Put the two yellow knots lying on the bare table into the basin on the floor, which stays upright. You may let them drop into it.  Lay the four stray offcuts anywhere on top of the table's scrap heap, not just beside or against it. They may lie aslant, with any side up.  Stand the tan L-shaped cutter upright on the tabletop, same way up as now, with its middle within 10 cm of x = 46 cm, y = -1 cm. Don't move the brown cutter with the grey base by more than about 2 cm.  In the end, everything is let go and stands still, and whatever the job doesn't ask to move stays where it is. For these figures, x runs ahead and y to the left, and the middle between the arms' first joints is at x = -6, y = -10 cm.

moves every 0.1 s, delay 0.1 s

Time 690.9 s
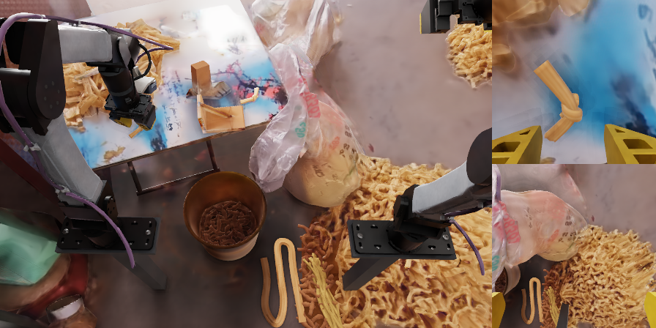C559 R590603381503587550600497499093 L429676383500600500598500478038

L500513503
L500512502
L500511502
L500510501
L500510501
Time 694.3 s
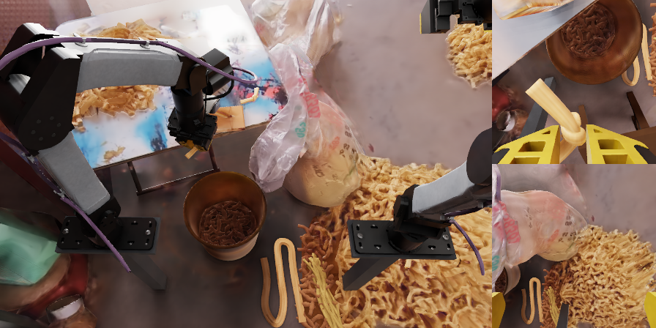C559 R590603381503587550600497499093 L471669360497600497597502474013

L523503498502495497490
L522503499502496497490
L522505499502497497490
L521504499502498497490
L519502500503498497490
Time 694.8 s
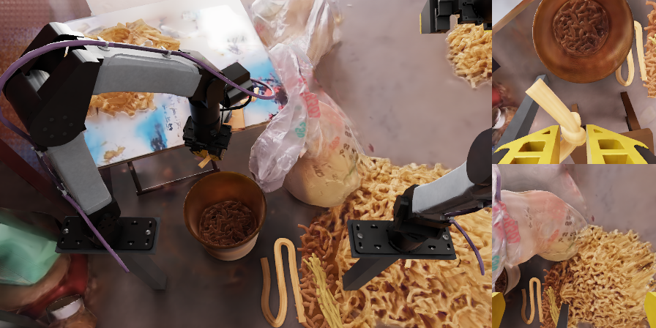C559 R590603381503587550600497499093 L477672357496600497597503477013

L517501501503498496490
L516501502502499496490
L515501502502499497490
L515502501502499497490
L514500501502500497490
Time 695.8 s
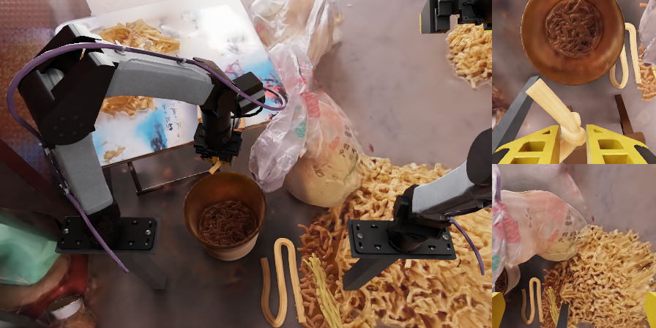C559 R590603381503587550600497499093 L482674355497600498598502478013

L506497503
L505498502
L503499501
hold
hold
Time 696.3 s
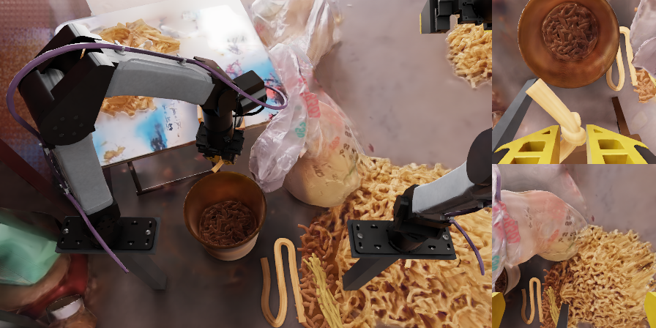C559 R590603381503587550600497499093 L483674356499600500598501478013

hold
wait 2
L500500500499500500526
L500500500499500500526
L499500500499500500520
L498501499
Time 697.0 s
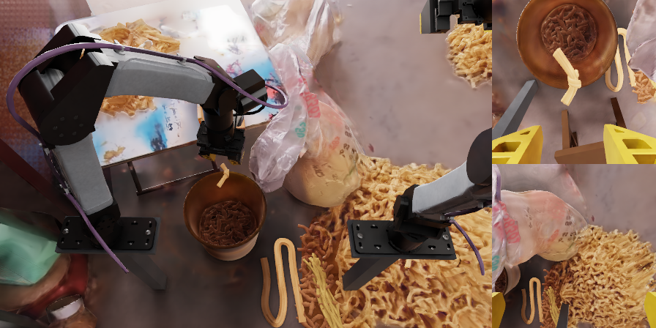C559 R590603381503587550600497499093 L484673356500600500598500478038

L498501499
L498501498
L501489505499502501500
L503478511500503500500
L507474523501507500500
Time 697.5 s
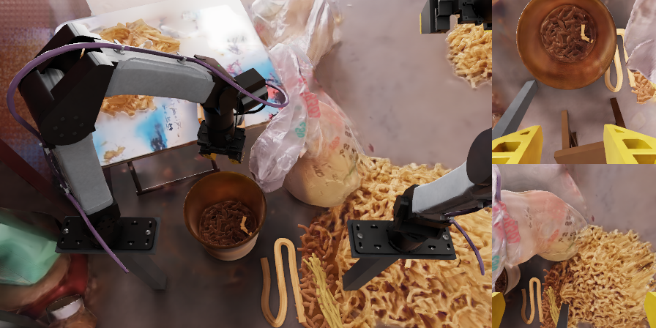C559 R590603381503587550600497499093 L486671358501600501597499478038

L505478531500510501500
L503485533499513503500
L502493534499515504500
L502496533499517504500
L504497535499517503500
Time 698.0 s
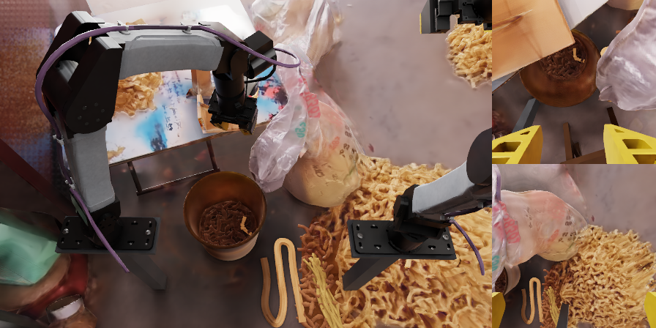C559 R590603381503587550600497499093 L492663374505600505594497467038

L500499522499513503500
L500501523499513503500
L502503525499514503500
L507503536500515502500
L502504526500512502500
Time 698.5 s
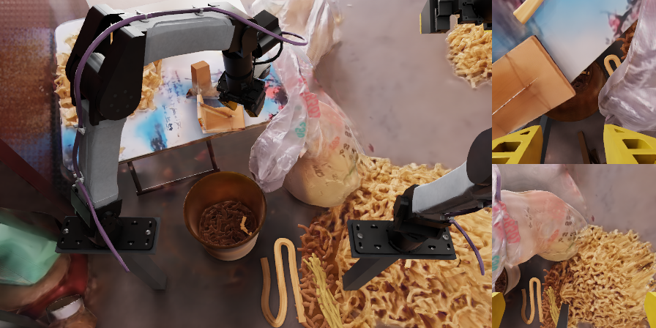C559 R590603381503587550600497499093 L497663387506600507588497453038

L501506524500512502500
L502508524499513503500
L507510532500514502500
L502511525500512502500
L498514516499510503500
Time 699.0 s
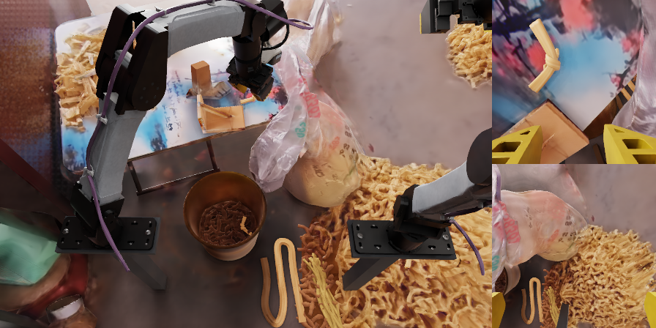C559 R590603381503587550600497499093 L501665399508599509582498443038

L497514511498509503500
L500515512499508502500
L499515511499507502500
L497514508499506502500
L499511508499505501500
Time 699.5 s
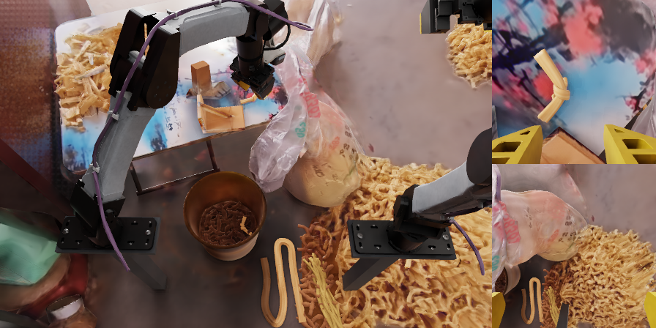C559 R590603381503587550600497499093 L502669404507599508577500436038

L499509509500504501500
L500509509500504500500
L499510508500503501500
L499510508500503501500
L499508507
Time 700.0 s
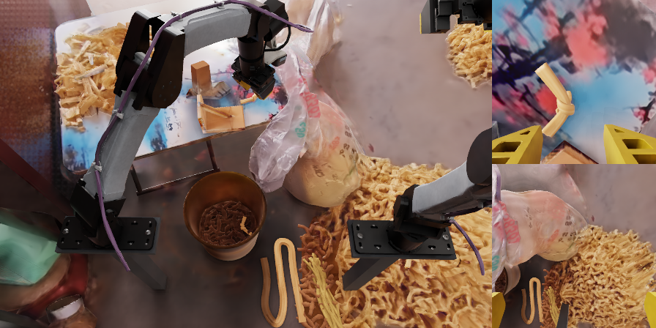C559 R590603381503587550600497499093 L503671406507599508575500434038

L498506505
L497504504
L497504504
L497504504
L497504504
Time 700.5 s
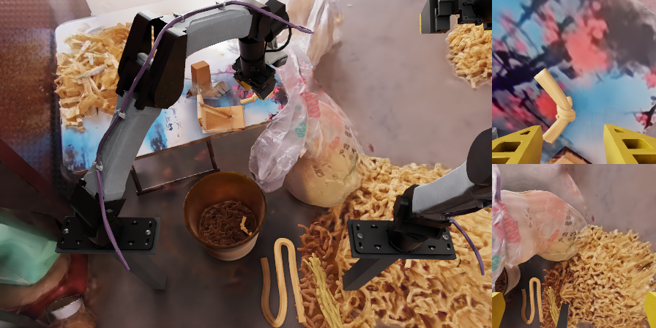C559 R590603381503587550600497499093 L503672407507599508574500433038

L498504504
L499503502
hold
hold
hold
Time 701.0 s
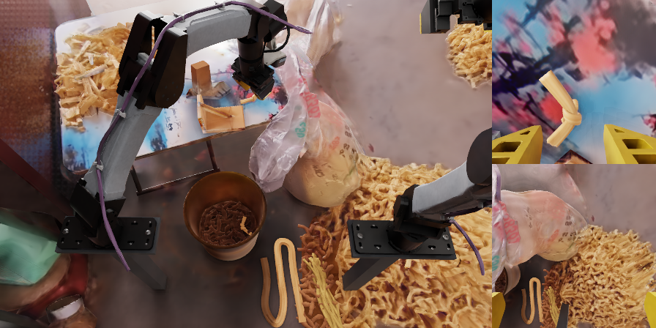C559 R590603381503587550600497499093 L502673408507599508573500432038

L500504500
L500508500500499499500
L499511499
L498514497499498500500
L496515496499497500500
L497514497499497500500
L497514498499496500500
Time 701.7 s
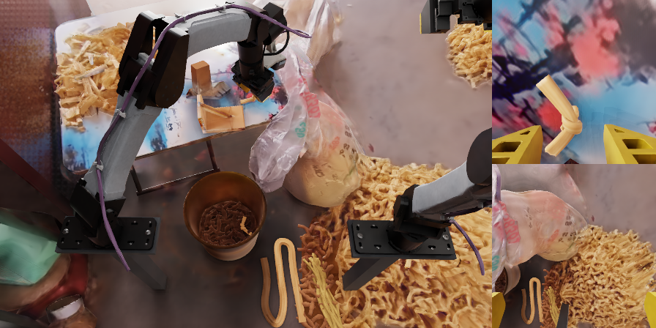C559 R590603381503587550600497499093 L502677407507599508573500432038

L498509499500496500500
L498508498499497500500
L496508497499497501500
L496507497499497501500
L496507496499497501500
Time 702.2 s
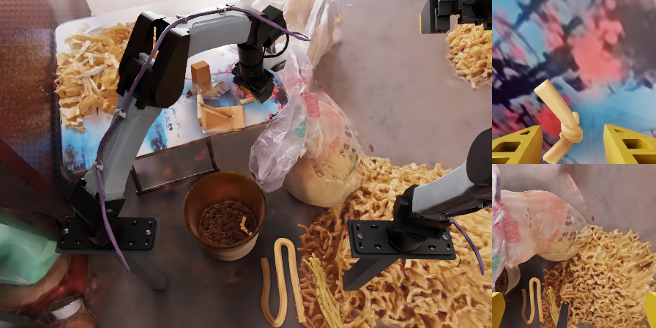C559 R590603381503587550600497499093 L503677408508599509574500432038

L496507496498497501500
L497504497498497500500
hold
hold
hold
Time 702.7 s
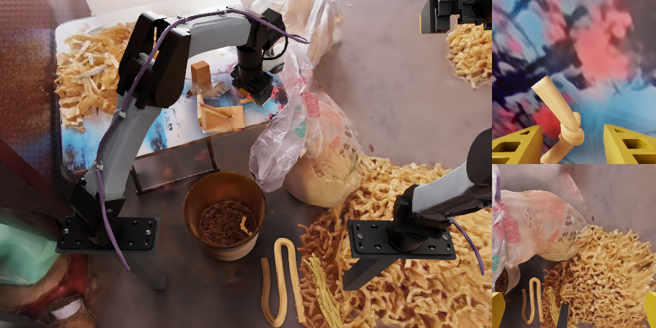C559 R590603381503587550600497499093 L502679407507599508576500435038

hold
hold
hold
L501499499500501500462
L501499499500501500462
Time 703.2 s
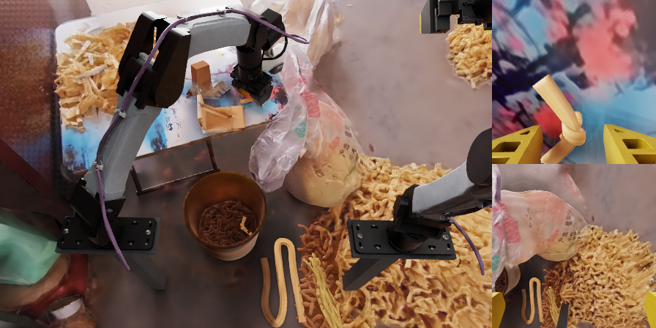C559 R590603381503587550600497499093 L501679407507599508576500435015

L500499499500501500485
L501500499500501500487
L501499499500501500487
L501499500500501500487
L501486500
L500473500
L498456493500496499490
L495443484500493499490
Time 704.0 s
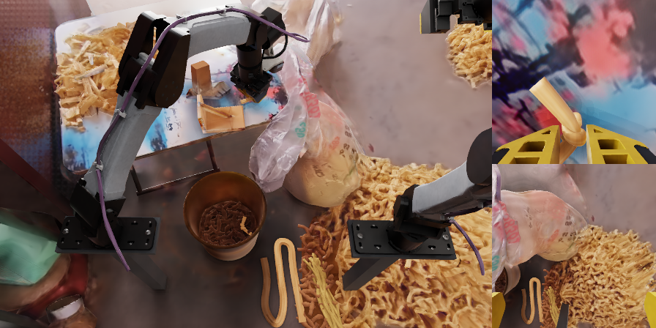C559 R590603381503587550600497499093 L502677407507599508576500435013

L489448469498488500490
L486450460499484499490
L486460455498483499490
L486475452498483500490
L487485454498482500490
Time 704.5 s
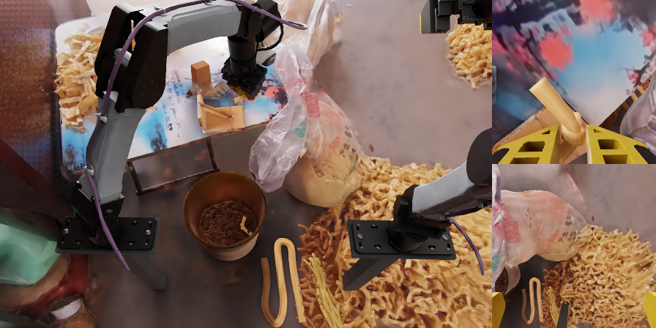C559 R590603381503587550600497499093 L497665397505600506585499447013

L488490457499482499490
L491490462502481498490
L494490465503481496490
L495492467504481496490
L495496467503481496490
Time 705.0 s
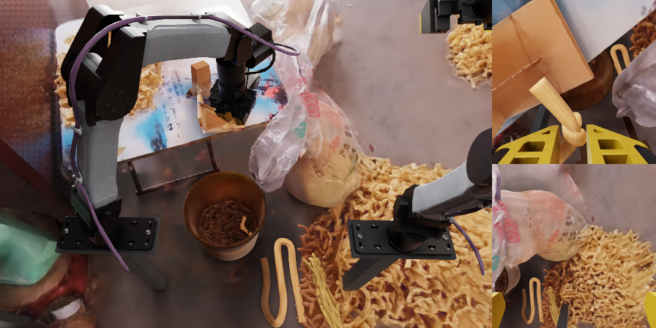C559 R590603381503587550600497499093 L489667378500600500594500465013

L495499468503481497490
L495499470503482497490
L499496480504485496490
L501496485504488496490
L502497489504489496490
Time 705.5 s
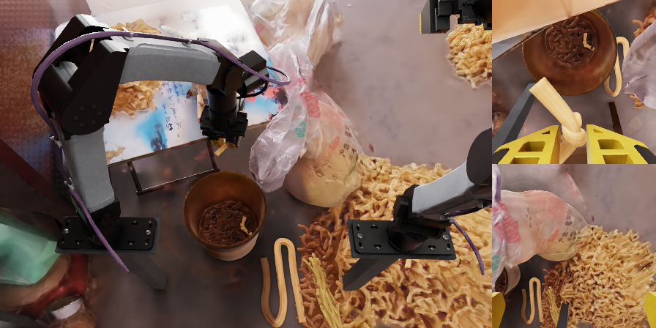C559 R590603381503587550600497499093 L485671364499600500599501484013

L501499488503491497490
L501498489503492497490
L501496491503494497490
L502495493504495496490
L502494494504496496490
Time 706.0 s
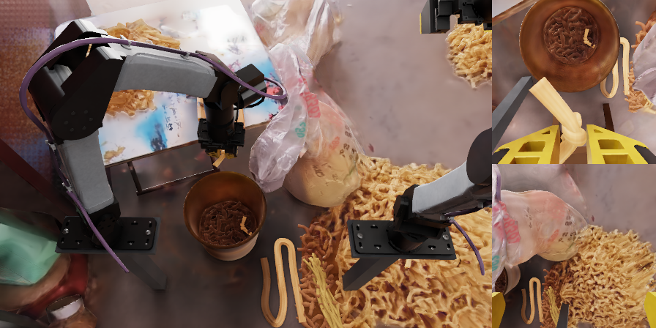C559 R590603381503587550600497499093 L483675359499600499600501493013

L502494494503496497490
L503494494503496497490
L503494495503496497490
L502493496503497497490
L503491499503498497490
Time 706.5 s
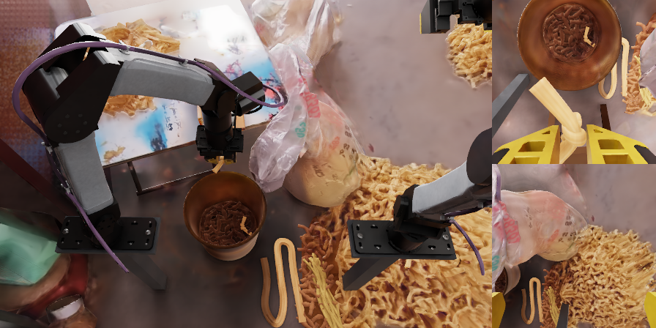C559 R590603381503587550600497499093 L483676357499600500600501497013

L504490500503499497490
L504490501503500497490
L503490500503500498490
L503490500502500498490
L502491500
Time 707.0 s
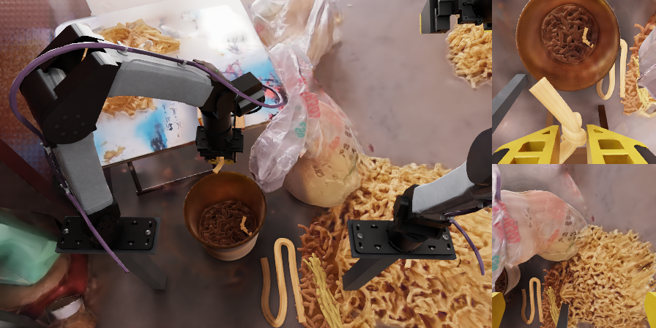C559 R590603381503587550600497499093 L483675357501600501600499497013

L501494500
L500497500
hold
hold
hold
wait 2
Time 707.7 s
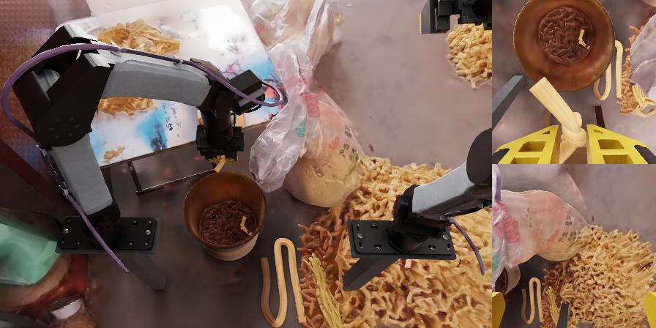C559 R590603381503587550600497499093 L484674357502600502600498498013

hold
hold
hold
hold
hold
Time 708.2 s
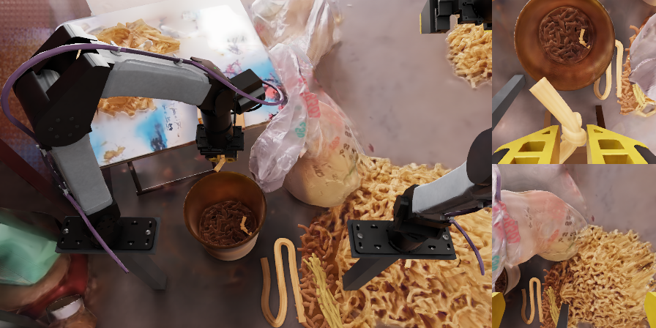C559 R590603381503587550600497499093 L484674357502600502600498498013

hold
L499501500501500500527
L499501500501500500527
L499501500501500500521
hold
hold
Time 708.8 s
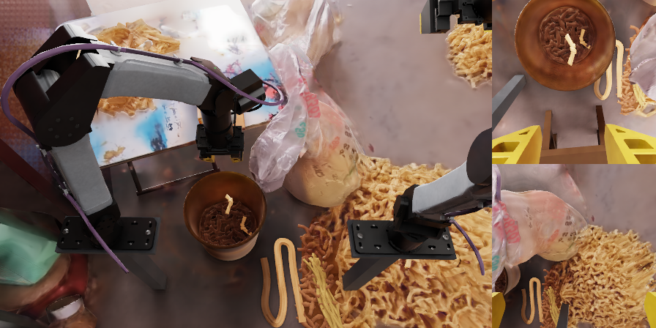C559 R590603381503587550600497499093 L484674357502600502600498497039

hold
L498488504
L496475507502499500500
L489462520505496501500
L483454533509494502500
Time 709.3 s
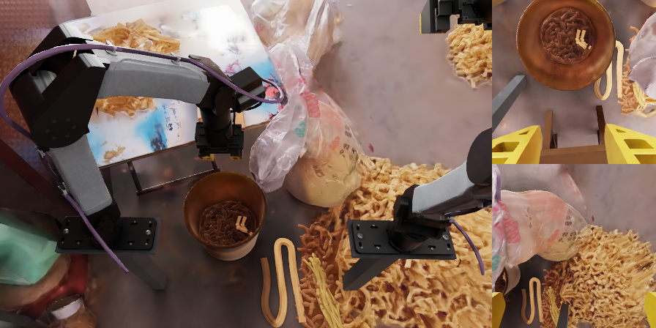C559 R590603381503587550600497499093 L484669358502600504600498498039

L476461540510492503500
L472471538509493505500
L473481532507496506500
L480487524505498505500
L484491523505499503500
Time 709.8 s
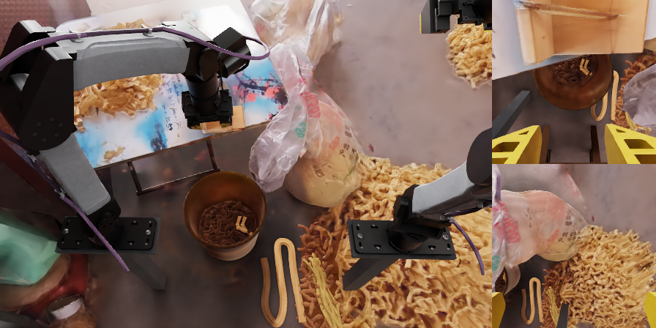C559 R590603381503587550600497499093 L476658372499599516600499510039

L487494521504500502500
L488495522504500502500
L491496521504500501500
L494496520504501500500
L496497518504501500500
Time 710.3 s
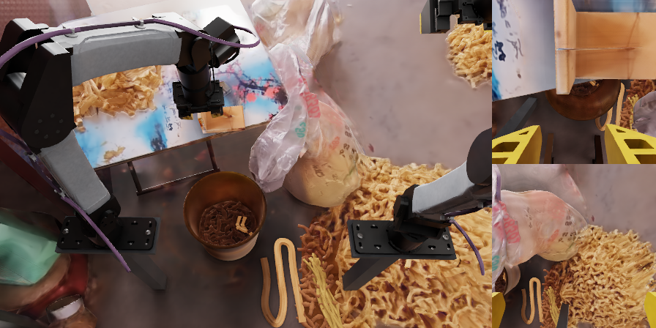C559 R590603381503587550600497499093 L471657377496598519599502512039

L498498518504501500500
L499498519505501500500
L499498520505500499500
L499498519504500499500
L501499517504501499500
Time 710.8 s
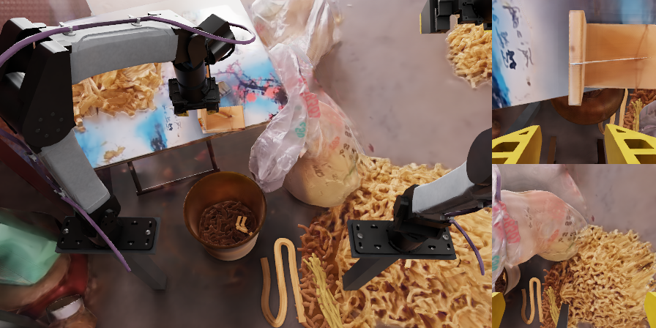C559 R590603381503587550600497499093 L469657379495598520599503513039

L503499515503501499500
L504499514503501499500
L504499513503501499500
L503500513503501499500
L503501511
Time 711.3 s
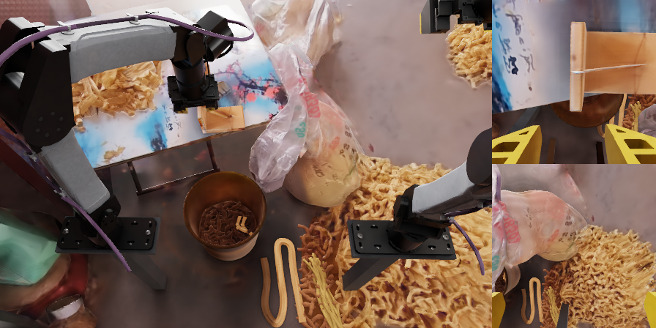C559 R590603381503587550600497499093 L469656381496597522599501513039

L502503507
L502503504
L501502501
hold
hold
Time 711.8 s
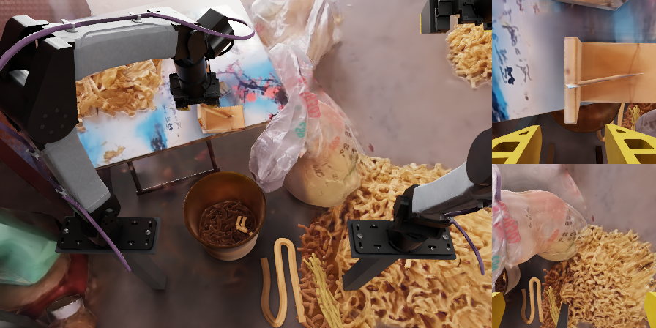C559 R590603381503587550600497499093 L470657383496597523599501512039

hold
L499509500
L499517501500501500500
L499523500
L496527497
L496526496497501501500
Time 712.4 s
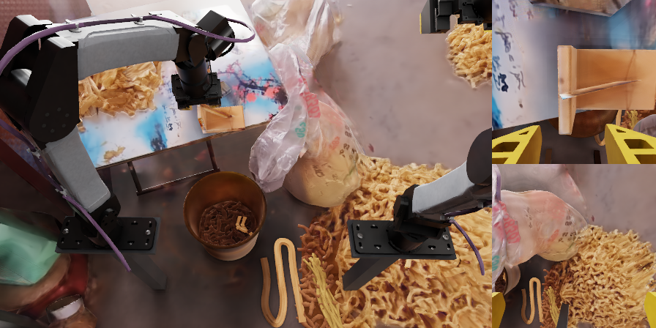C559 R590603381503587550600497499093 L470660384497597525599500512039

L497521497
L497519496498501501500
L497518495
L496519493498502501500
L496518493498501501500
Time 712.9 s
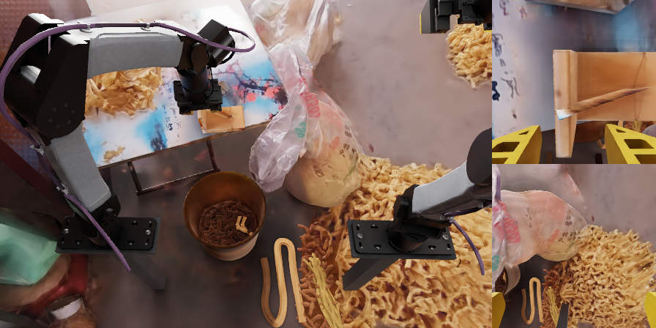C559 R590603381503587550600497499093 L471664386497597525599500511039

L496516493497501501500
L496512494
L496511493
L496510492
L496510492497500501500
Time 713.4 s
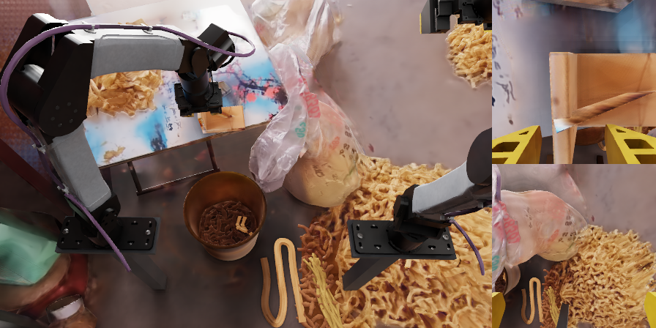C559 R590603381503587550600497499093 L471666386497597525599500510039

L496510491497500501500
L496508492497500501500
L498505495
L500502497
L501501498
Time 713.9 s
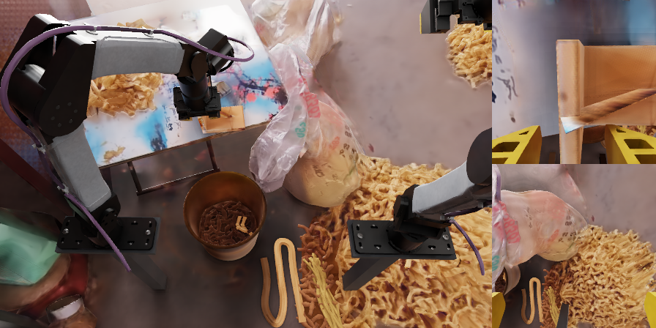C559 R590603381503587550600497499093 L469668384496597524599502510039

L501501498
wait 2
L501500499500500499460
L501500499500500500460
L501500499500500500484
L497498499500500501489
L496498498500500501489
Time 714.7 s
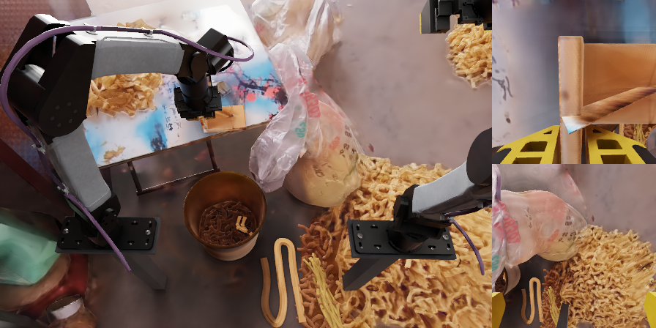C559 R590603381503587550600497499093 L470668384498597524599499510012

L496498498499500502489
L494483499500500501490
L491469501502501500490
L488447511503501499490
L483430521504501500490
L486422537505500498490
L490422546506502497490
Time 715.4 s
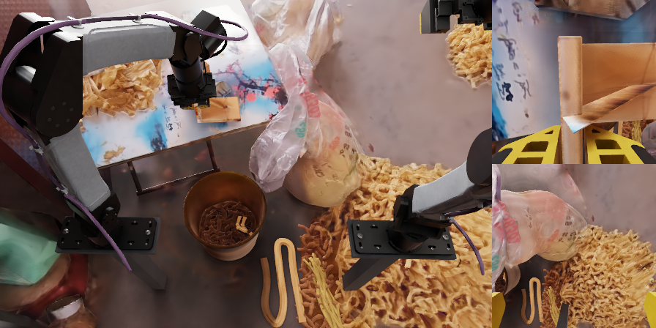C559 R590603381503587550600497499093 L467655391499597525599497512011

L491442543503503498490
L492466536499503501490
L492482530496503502490
L495486519496503502490
L496484525499503500490
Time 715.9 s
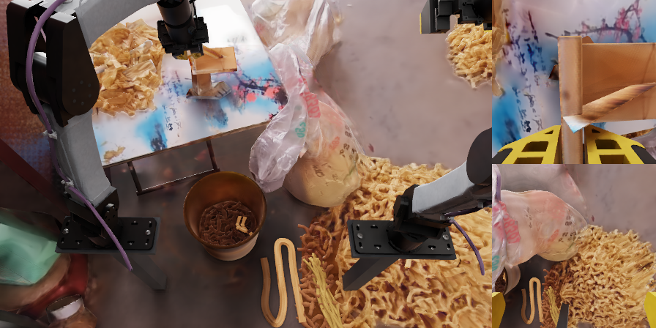C559 R590603381503587550600497499093 L465641410501596528599495512011

L496483531
L495485539
L496488531
L494497528
L494502527499503499490
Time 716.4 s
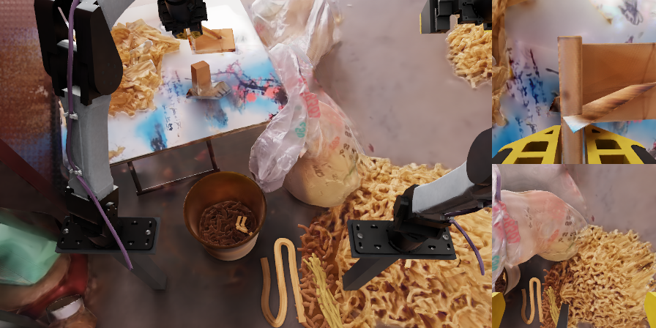C559 R590603381503587550600497499093 L464639423502596528599495512011

L493506534
L494504528
L492512520499501499490
L492518513
L492524515
